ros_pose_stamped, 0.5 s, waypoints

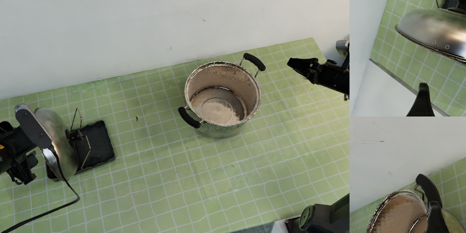R 412 -397 193, 80 49 -34, 8 -65 -75, 41. L 312 317 272, 55 5 -83, -77 -35 -53, 53. Camera 22 52 831, 44 -11 -89, -24 -97 0
right_pose: {position: {x: 0.4119, y: -0.3974, z: 0.1926}, orientation: {x: -0.805, y: 0.156, z: -0.423, w: 0.386}}
right_gripper: {position: 0.0410}
left_pose: {position: {x: 0.3121, y: 0.3174, z: 0.2722}, orientation: {x: -0.791, y: 0.540, z: -0.223, w: 0.182}}
left_gripper: {position: 0.0527}

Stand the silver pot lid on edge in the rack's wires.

right_pose: {position: {x: 0.4117, y: -0.3973, z: 0.1923}, orientation: {x: -0.805, y: 0.156, z: -0.422, w: 0.387}}
right_gripper: {position: 0.0416}
left_pose: {position: {x: 0.3013, y: 0.3319, z: 0.2794}, orientation: {x: -0.799, y: 0.517, z: -0.231, w: 0.200}}
left_gripper: {position: 0.0539}
